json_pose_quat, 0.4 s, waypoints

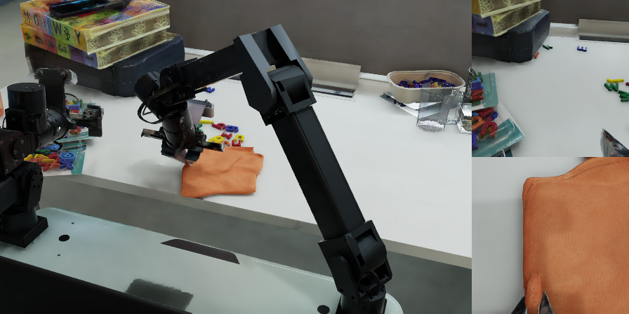R 306 107 19, 48 4 -87, 2 -100 -4, 9. L 241 311 130, 98 6 -19, 6 -100 3, 88. Camera -676 -330 673, 81 28 -52, 32 -95 1
{"right": {"position": [0.306, 0.107, 0.019], "rotation": [0.021, -0.968, -0.007, -0.249], "gripper": 0.009}, "left": {"position": [0.241, 0.311, 0.130], "rotation": [0.008, -0.769, -0.035, -0.638], "gripper": 0.088}}

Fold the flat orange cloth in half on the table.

{"right": {"position": [0.305, 0.090, 0.074], "rotation": [0.022, -0.967, -0.008, -0.254], "gripper": 0.000}}
